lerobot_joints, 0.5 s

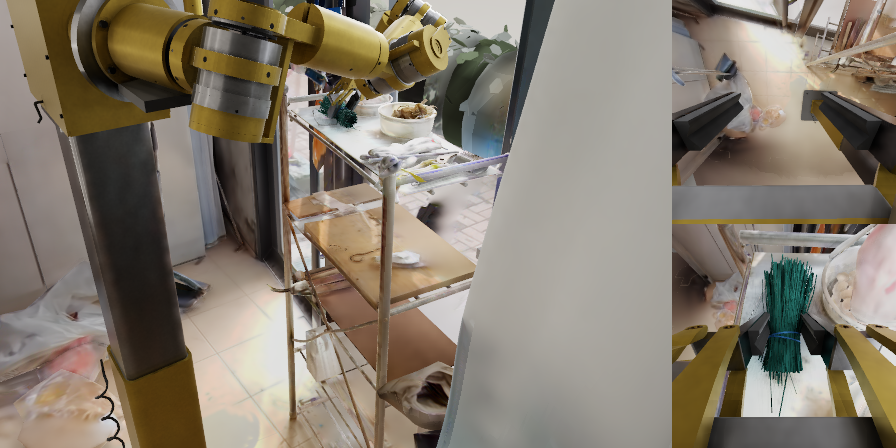R joints -20 86 60 -37 61 79 -54, 547 59 32, 5 63 -77, 100 -9 -1, 36. L joints 33 49 -62 -113 -77 135 -70, 357 488 -14, 1 1 -100, 3 -100 0, 91. Camera -294 -1094 500, 51 71 -49, 81 -58 0
{"right_j1.pos": -20.0, "right_j2.pos": 85.8, "right_j3.pos": 59.9, "right_j4.pos": -36.9, "right_j5.pos": 61.4, "right_j6.pos": 79.4, "right_j7.pos": -54.4, "right_grip.pos": 40, "left_j1.pos": 32.7, "left_j2.pos": 48.6, "left_j3.pos": -61.9, "left_j4.pos": -113.3, "left_j5.pos": -77.0, "left_j6.pos": 134.7, "left_j7.pos": -70.2, "left_grip.pos": 100}

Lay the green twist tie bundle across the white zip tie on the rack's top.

{"right_j1.pos": -19.9, "right_j2.pos": 85.8, "right_j3.pos": 60.0, "right_j4.pos": -36.6, "right_j5.pos": 61.5, "right_j6.pos": 79.4, "right_j7.pos": -54.6, "right_grip.pos": 64, "left_j1.pos": 32.7, "left_j2.pos": 48.6, "left_j3.pos": -61.9, "left_j4.pos": -113.3, "left_j5.pos": -77.0, "left_j6.pos": 134.7, "left_j7.pos": -70.2, "left_grip.pos": 100}
